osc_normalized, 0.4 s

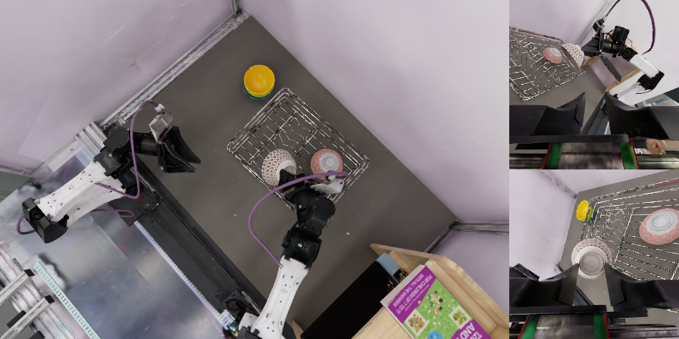R 408 -55 258, 57 69 -45, 33 -69 -64, 55. L 226 153 302, 61 -79 7, -59 -39 70, 38. Camera 238 -79 1199, 11 11 -99, 73 -68 0

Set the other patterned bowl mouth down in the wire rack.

[0.134, -0.014, -0.083, -0.425, -0.116, 0.088, 0.69, -0.005, 0.000, -0.009, 0.000, 0.011, -0.008, 0.12]
